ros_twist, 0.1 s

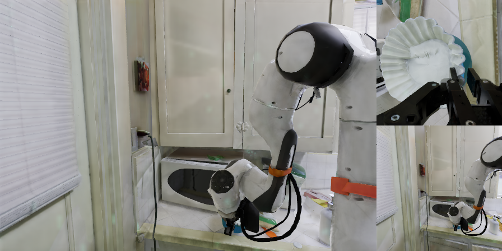R 427 -96 76, 36 -51 -78, -46 63 -62, 17. Camera -78 423 561, 85 -52 -11, -52 -85 0

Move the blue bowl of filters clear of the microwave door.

twist: {linear: {x: -0.005, y: -0.023, z: -0.051}, angular: {x: 0.00, y: 0.00, z: 0.00}}
gripper: {position: 0.000}
